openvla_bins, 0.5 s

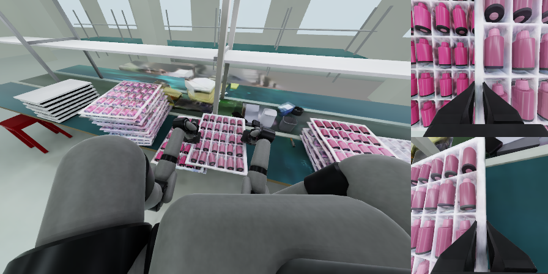R 251 11 747, -10 4 99, 93 36 8, 16. L -70 26 729, 11 34 93, 98 13 -16, 13. Base. Camera 681, 0 -70 -72

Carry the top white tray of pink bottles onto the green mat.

214 135 122 129 127 129 0 214 133 121 129 127 130 0 128 128 128
